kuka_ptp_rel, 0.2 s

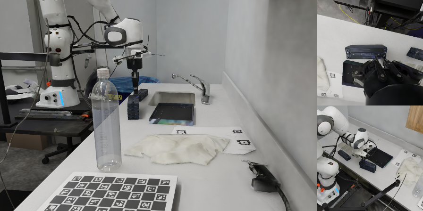R joints 15 -6 -23 -158 -5 153 -14, 390 -50 103, 0 0 -100, -18 98 0, 17. Camera 635 -1264 387, -10 95 -28, 99 11 -1

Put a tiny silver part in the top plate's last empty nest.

PTP_REL {A1 0.73, A2 5.13, A3 -0.14, A4 5.20, A5 4.10, A6 -0.28, A7 -2.97}
GRIP(17.6)
